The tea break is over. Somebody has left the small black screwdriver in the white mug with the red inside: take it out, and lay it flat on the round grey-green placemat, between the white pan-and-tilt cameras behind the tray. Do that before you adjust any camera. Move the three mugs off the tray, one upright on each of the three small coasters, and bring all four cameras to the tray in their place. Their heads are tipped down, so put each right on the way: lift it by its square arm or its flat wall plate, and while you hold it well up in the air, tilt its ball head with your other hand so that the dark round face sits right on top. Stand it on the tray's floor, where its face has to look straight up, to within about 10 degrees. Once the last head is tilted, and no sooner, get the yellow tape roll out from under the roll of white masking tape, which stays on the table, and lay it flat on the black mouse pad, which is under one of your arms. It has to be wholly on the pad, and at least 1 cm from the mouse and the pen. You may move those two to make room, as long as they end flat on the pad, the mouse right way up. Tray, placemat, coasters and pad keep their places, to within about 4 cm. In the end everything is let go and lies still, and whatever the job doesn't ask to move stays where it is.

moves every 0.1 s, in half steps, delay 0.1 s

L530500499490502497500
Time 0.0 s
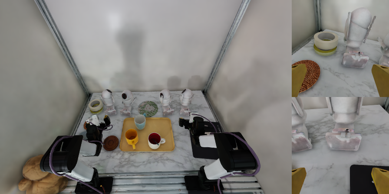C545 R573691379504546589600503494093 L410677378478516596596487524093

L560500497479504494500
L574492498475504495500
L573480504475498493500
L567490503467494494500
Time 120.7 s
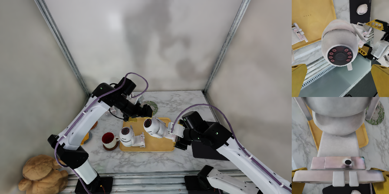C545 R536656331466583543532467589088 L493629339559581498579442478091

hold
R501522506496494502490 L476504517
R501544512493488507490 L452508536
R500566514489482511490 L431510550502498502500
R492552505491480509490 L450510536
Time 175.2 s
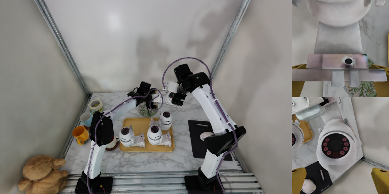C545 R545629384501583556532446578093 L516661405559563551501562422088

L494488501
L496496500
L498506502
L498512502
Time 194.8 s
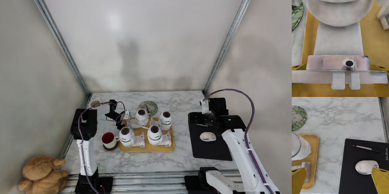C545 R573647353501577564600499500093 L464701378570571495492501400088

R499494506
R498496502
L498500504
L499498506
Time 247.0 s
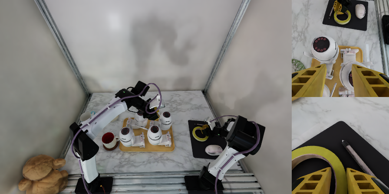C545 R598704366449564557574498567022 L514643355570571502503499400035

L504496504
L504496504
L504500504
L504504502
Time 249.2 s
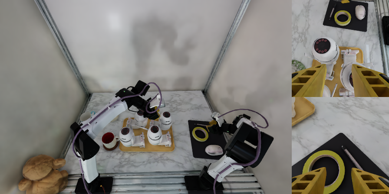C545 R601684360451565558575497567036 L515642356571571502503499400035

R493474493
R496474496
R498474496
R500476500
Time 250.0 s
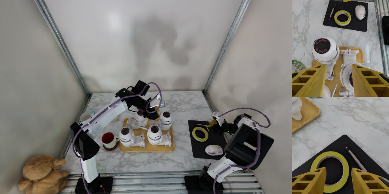C545 R599680358450565557574499567036 L515642356571571502503499400035

hold
hold
hold
hold
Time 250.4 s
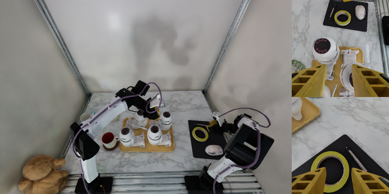C545 R599680358450565557574499567036 L515642356571571502503499400035

hold
hold
hold
hold
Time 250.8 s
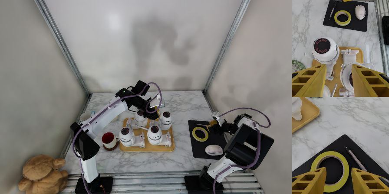C545 R599680358450565557574499567036 L515642356571571502503499400035

hold
hold
hold
hold
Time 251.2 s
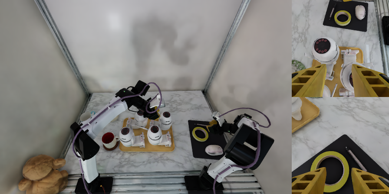C545 R599680358450565557574499567036 L515642356571571502503499400035

done
